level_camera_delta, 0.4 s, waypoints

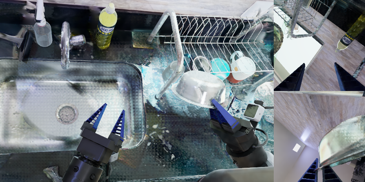R 329 567 192, -65 -48 59, -24 86 44, 10. L 109 729 200, 41 -12 91, -75 52 41, 61. Camera 1031, 22 92 33, 97 -23 0

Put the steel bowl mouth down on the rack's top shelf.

R570530570538518482490 L501500501500500500501
